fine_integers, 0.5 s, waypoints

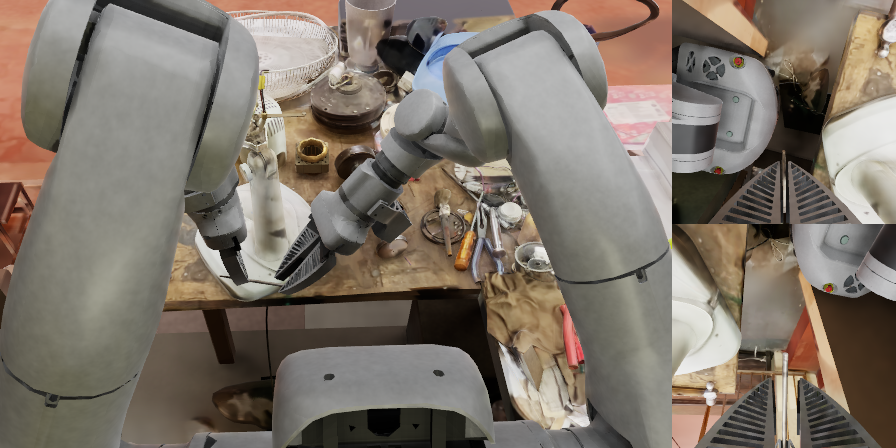R 398 82 125, -21 63 -75, -97 -25 6, 22. L 384 150 161, -3 -13 -99, 97 23 -6, 4. Camera -121 36 868, 65 -4 -76, -4 -100 1
39779,8234,12522,-20553,16324,8261,2173,38389,14968,16148,19071,24189,-1922,368

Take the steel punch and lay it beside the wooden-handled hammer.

41088,3326,15950,-19955,18053,7043,2796,38388,14973,16147,19077,24192,-1935,0
